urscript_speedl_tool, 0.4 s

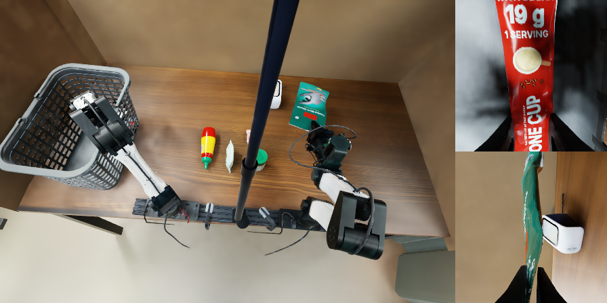R 345 706 493, -3 18 98, -6 98 -18, 10. L -430 840 499, 15 99 6, 96 -13 -24, 26. Camera 881, 2 88 47, 100 -2 0

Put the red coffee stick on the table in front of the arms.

speedl(in_tool([0.000, 0.000, 0.000, 0.00, 0.00, 0.00]), a=5) # right
rq_move(255) # right
speedl(in_tool([0.019, -0.006, -0.094, 0.01, 0.00, 0.00]), a=5) # left
rq_move(255) # left
